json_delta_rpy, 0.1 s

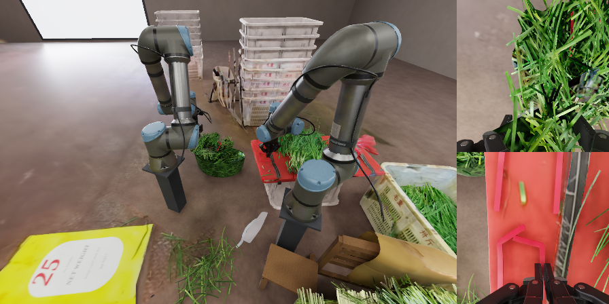R 316 -146 18, 0 0 -100, 48 -87 0, 6. L 419 426 -50, 0 0 -100, -2 -100 0, 71. Camera -533 -241 745, 70 29 -65, 38 -92 0

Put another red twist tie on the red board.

{"right": {"grip": 0.02}, "left": {"grip": 0.37}}
